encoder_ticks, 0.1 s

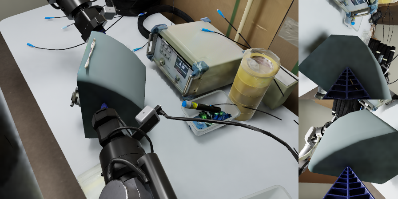R joints -3 -31 36 -128 -71 36 -70, 244 103 240, 31 93 -18, 26 -27 -93, 0. L joints -21 82 -28 -81 -38 -68 -89, 361 284 228, 21 -78 -59, 24 -54 81, 0. Camera 126 -262 718, 36 52 -78, 82 -57 0
2016,1695,2461,595,1240,2459,1248,0,1805,2978,1729,1131,1617,1277,1036,0

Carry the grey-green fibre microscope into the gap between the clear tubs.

2059,1673,2411,529,1272,2451,1291,0,1790,2952,1703,1074,1657,1268,1027,0
